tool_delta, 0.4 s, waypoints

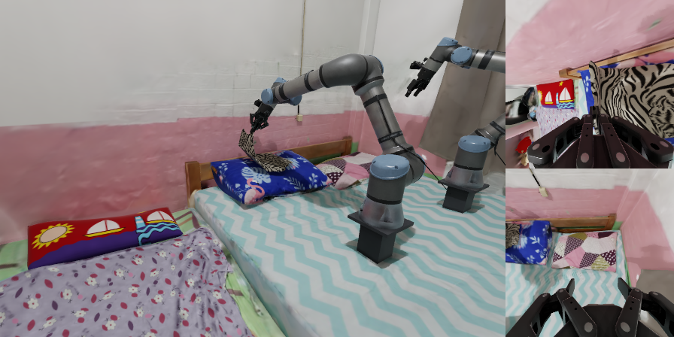R 928 66 1566, -23 89 40, 86 -1 51, 87. L -1 254 1451, -52 85 -5, 78 49 39, 9. Camera 612, 0 31 95, 100 0 0

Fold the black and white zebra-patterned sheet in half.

L501528478508501501491
